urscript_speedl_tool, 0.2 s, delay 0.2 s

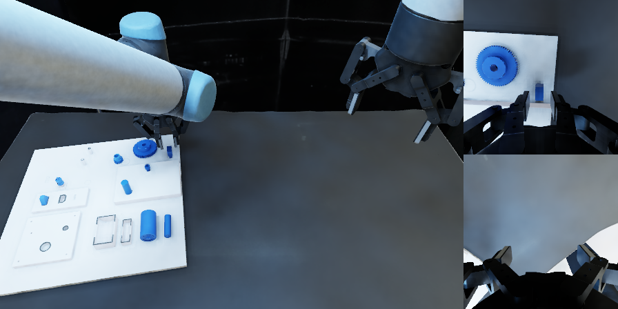R 210 283 325, -1 100 0, 77 1 -63, 85. L -164 534 547, 0 100 0, 98 0 21, 28. Camera 597, -1 73 68, 100 1 0

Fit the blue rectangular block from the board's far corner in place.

speedl(in_tool([0.000, 0.000, 0.000, 0.00, 0.00, 0.00]), a=5) # right
rq_move(0) # right
speedl(in_tool([0.000, 0.000, 0.013, 0.00, 0.00, 0.00]), a=5) # left
rq_move(173) # left
